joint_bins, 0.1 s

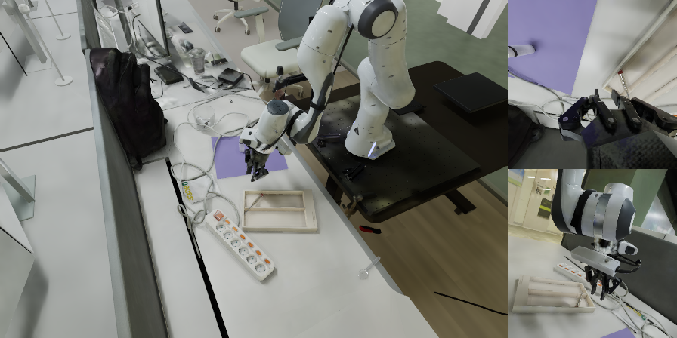R joints -5 18 0 -142 -30 175 17, 527 -17 100, 25 -8 -97, -10 99 -11, 37. Camera 826 691 1018, -26 -60 -75, -92 40 0

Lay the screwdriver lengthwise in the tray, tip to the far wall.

118 130 141 132 137 121 107 109
